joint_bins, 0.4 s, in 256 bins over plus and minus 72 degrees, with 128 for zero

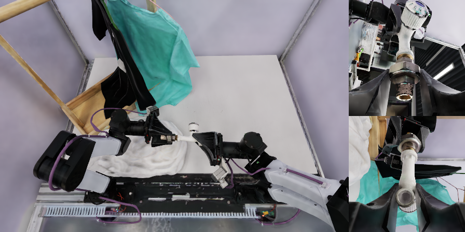R joints 40 54 8 44 -46 -91, 162 -39 203, 6 100 -1, 0 1 100, 23. L joints -20 85 20 66 73 -111, 170 57 205, -6 -100 0, 36 -3 93, 40. Camera -110 13 856, 49 3 -87, 1 -100 -3

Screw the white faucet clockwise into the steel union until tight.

126 125 133 120 125 167 0 128 120 132 113 128 170 0
